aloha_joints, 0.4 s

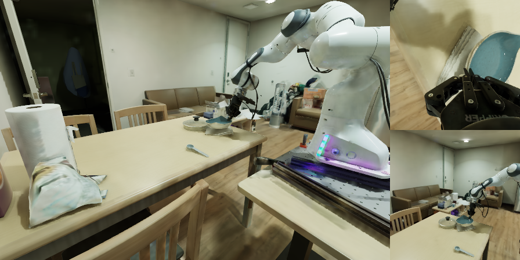R joints -47 58 28 -87 -2 130 -13, 632 -192 81, 2 43 -90, 24 88 42, 5. Camera -137 706 406, 75 -58 -33, -61 -79 0
[-0.819, 1.015, 0.492, -1.515, -0.032, 2.267, -0.220, 0.06]

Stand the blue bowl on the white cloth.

[-0.844, 1.068, 0.505, -1.416, -0.004, 2.159, -0.272, 0.00]
